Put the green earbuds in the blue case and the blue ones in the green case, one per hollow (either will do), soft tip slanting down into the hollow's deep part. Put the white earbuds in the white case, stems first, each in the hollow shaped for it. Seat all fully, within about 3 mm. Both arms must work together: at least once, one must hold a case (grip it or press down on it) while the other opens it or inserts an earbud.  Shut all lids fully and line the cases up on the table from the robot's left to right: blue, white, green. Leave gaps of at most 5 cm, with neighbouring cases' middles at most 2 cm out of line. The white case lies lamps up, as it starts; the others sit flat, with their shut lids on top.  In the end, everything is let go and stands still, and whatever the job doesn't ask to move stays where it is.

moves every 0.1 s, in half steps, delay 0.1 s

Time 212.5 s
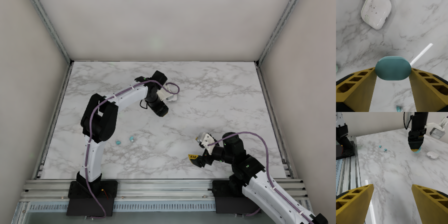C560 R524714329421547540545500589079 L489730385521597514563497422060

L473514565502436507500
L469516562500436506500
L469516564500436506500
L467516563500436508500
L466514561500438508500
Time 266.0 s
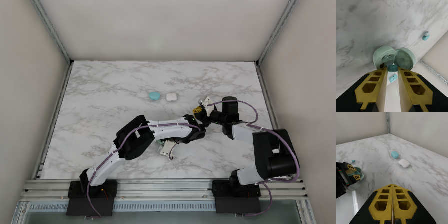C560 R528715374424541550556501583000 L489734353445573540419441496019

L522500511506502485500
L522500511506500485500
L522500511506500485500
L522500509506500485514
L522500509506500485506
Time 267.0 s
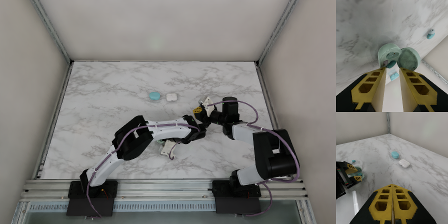C560 R528715374424541550556501583000 L491734354449574543417445496025

L510490501
L507478498
L505466497
L507454496
L507444498
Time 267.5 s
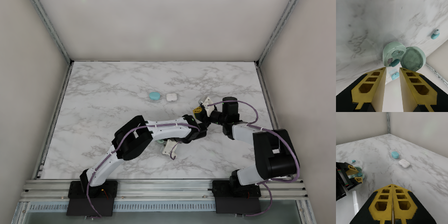C560 R528715374424541550556501583000 L493734354451576543415448495025

L499438496500500508500
L488446490498500514500
L479458488497500516500
L473472486497500518500
L472476488497500518500
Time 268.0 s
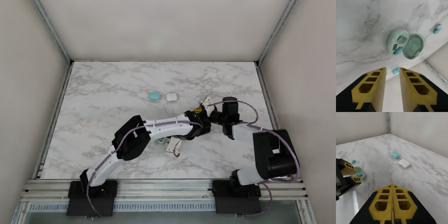C560 R528715374424541550556501583000 L498729356456578544412453494025

L474476488497500516500
L476476489497500516500
L478478491498500514500
L479482492499500512500
L481488494499500512500
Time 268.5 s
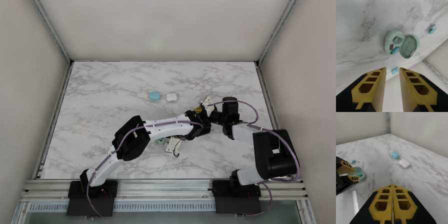C560 R528715374424541550556501583000 L497727355454578543413451495025

L484490497499500510500
L491494502500502506500
L495498503
L497502503
hold
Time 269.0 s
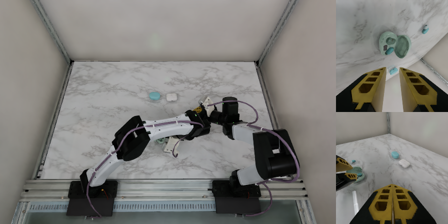C560 R528715374424541550556501583000 L495725354451576542415447495025

hold
hold
hold
hold
hold
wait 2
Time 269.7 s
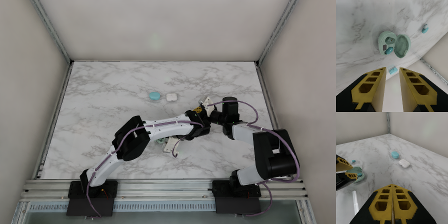C560 R528715374424541550556501583000 L494725354450575543415447495025

hold
hold
hold
L500500500504492495512
L496498501505482489512
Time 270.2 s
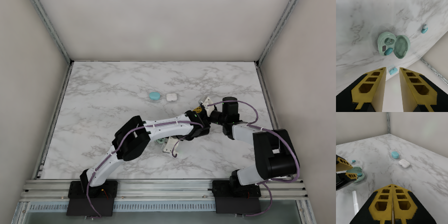C560 R528715374424541550556501583000 L494726354450575542416446496025

L492496500509470484507
L485494500511458478500
L483492495512450474500
L476490495510446472500
L474486495511442470500
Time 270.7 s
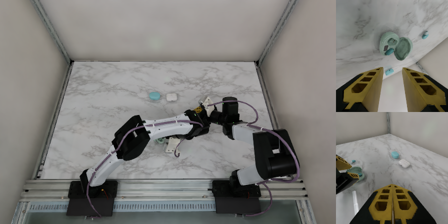C560 R528715374424541550556501583000 L493726354449576540414453480037

L473482492511442470500
L478476491511440468500
L478474489511440468500
L478476489511440470500
L477478487510440472500
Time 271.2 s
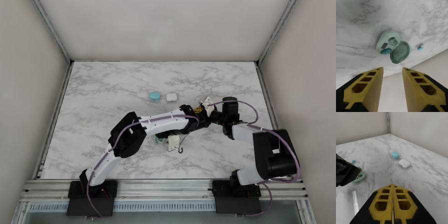C560 R528715374424541550556501583000 L489726354449580532418466454037

L484480489506454479500
L484480489506454479500
L482478489508452479500
L484476489506458481500
L481476488506454481500
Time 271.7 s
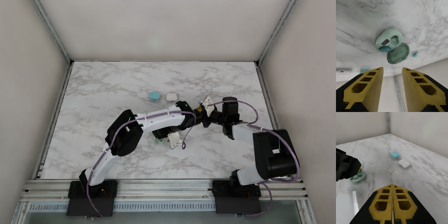C560 R528715374424541550556501583000 L487726354451583525429478433037

L479478488506450479500
L481480486505458483500
L487480488502470486500
L496480491499480489500
L497482489498484491500
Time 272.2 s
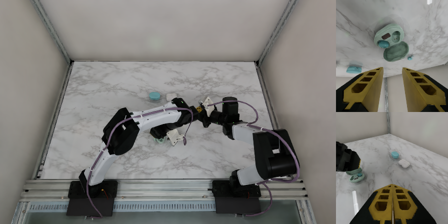C560 R528715374424541550556501583000 L484725354452586520443487419037

L496482491498486491500
L496482491498488493500
L498482493498490493500
L499486498499494496500
L500490500
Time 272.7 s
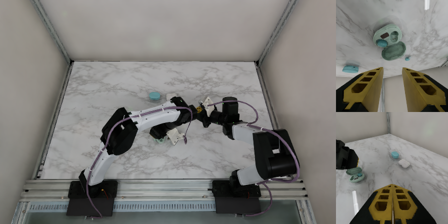C560 R528715374424541550556501583000 L483723352453587516447487416037

L504496501
L505496504
L505498504
L505498504
hold
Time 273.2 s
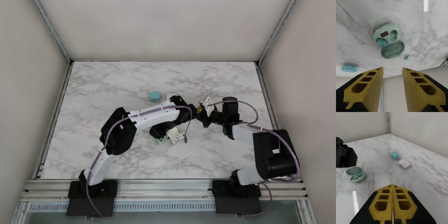C560 R528715374424541550556501583000 L483722352454587515448488415037

hold
L496500501504486495500
L490500499507472492500
L484500499510458488500
L480502498510452486500
L479508494510448486500
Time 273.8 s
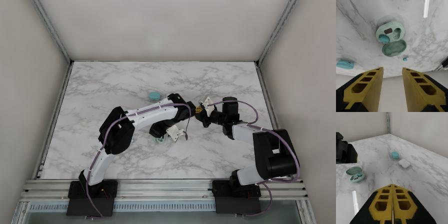C560 R528715374424541550556501583000 L482721353456589513459493409037

L478512491508448488500
L482516491508446486500
L485516494510446486500
L487516494510446486500
L490516497511444484500
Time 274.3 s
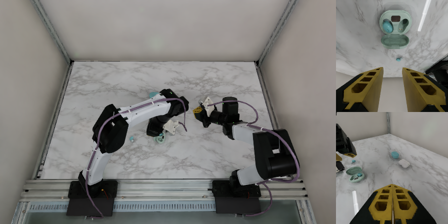C560 R528715374424541550556501583000 L477720352459591505489500401037

L490518497511444484500
L490518497511444484500
L492518498510444486500
L494518498510444486500
L494518498510444486500
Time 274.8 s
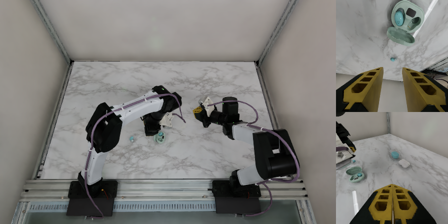C560 R528715374424541551556501583000 L473720352464593497523506403037

L492518498510444486500
L492516500510444486500
L494516500510444486500
L496518501510444488500
L496520501508444488500
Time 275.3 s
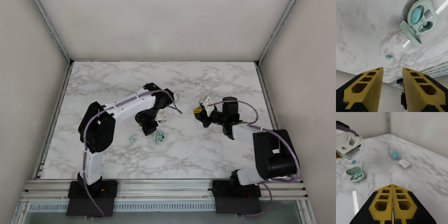C560 R528715374424541551556501583000 L470720351471595492551508414037

L496520501507444490500
L493518502507442490500
L495518503507442490500
L495518503507442490500
L495518503507444490500
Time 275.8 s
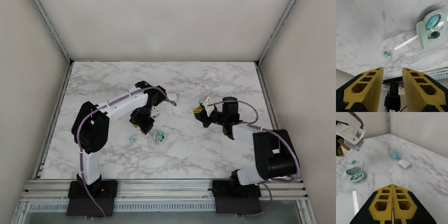C560 R528715374424541551556501583000 L467720351478597486577509437037

L495518503505444489500
L495518503505444489500
L495520503505442491500
L497522503503442490500
L497524503502444492500
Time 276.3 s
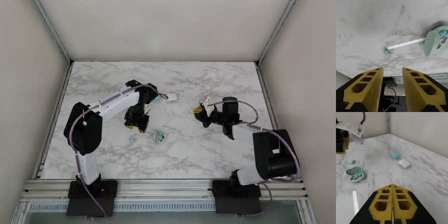C560 R528715374424541551556501583000 L462720350488598482595507470037

L496528505502444492500
L496530505502444492500
L496530505500442492500
L496530505500442492500
L496530505500444492500
